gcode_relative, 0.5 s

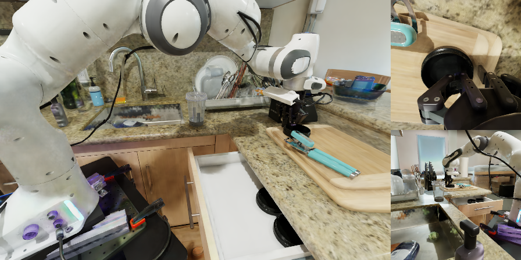R 759 -290 208, 13 -3 -99, 41 91 3, 30. Camera 42 -457 512, 62 64 -46, 71 -70 0

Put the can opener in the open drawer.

G91 G1 X-7.9 Y-8.1 Z58.9 A-0.2 B0.4 C4.5 S34.4
